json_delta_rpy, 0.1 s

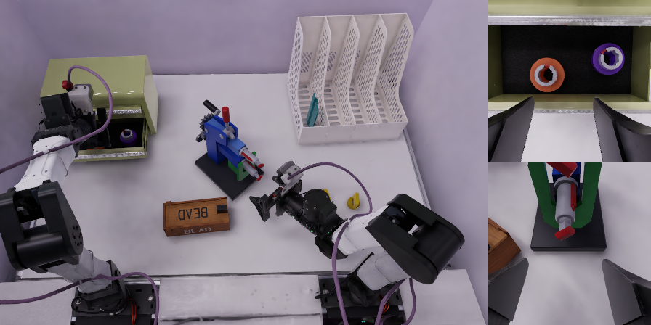R 262 -74 84, 73 66 -18, 67 -74 -1, 86. L 409 390 129, 71 3 -71, 5 -100 0, 66. Camera -165 16 952, 51 -4 -86, -4 -100 2

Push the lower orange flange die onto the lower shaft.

{"right": {"grip": 1.00}, "left": {"position": {"x": 4.6, "y": 4.8, "z": -4.3}, "rotation": {"roll": 0.1, "pitch": -0.1, "yaw": 0.0}}}
